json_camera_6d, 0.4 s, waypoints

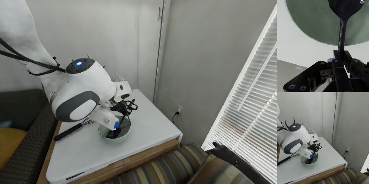R -71 112 533, 22 53 82, -87 -26 41, 14. Camera 439, 5 -89 -45
{"arm": {"position": [-0.071, 0.112, 0.533], "rotation": [-0.431, 0.805, -0.408, -0.874, -0.261, 0.410], "gripper": 0.014}}

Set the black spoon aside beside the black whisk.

{"arm": {"position": [-0.070, 0.109, 0.533], "rotation": [-0.442, 0.780, -0.443, -0.873, -0.260, 0.412], "gripper": 0.000}}
